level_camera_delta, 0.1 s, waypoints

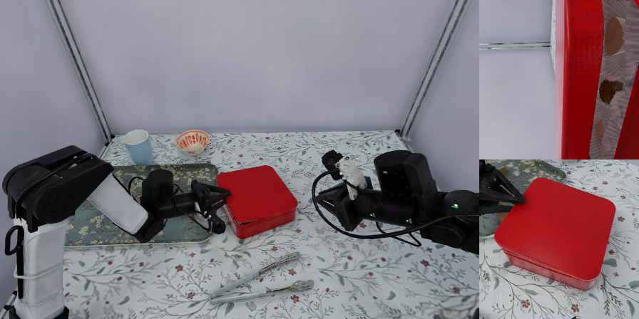R 166 470 408, -60 51 62, 72 1 70, 9. L -53 581 517, 90 18 39, -16 98 -9, 21. Camera 667, -2 66 75, 100 3 0

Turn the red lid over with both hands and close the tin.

R500500500501500500499 L495499499497500513499
